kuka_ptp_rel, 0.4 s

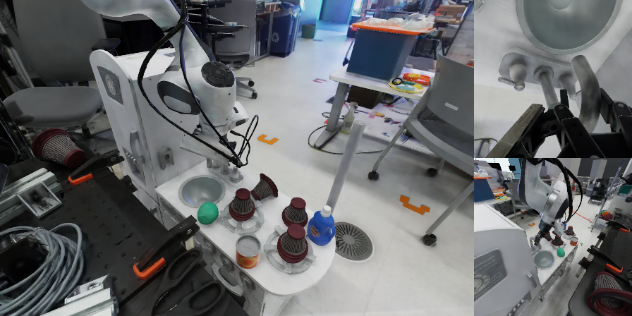R joints 31 69 -20 -90 94 150 -89, 649 169 136, 25 38 -89, -50 84 21, 36. Camera 232 -334 595, 59 56 -59, 70 -71 3

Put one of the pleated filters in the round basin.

PTP_REL {A1 0.46, A2 -2.10, A3 -0.34, A4 -2.49, A5 0.38, A6 0.28, A7 -1.22}
GRIP(64.6)
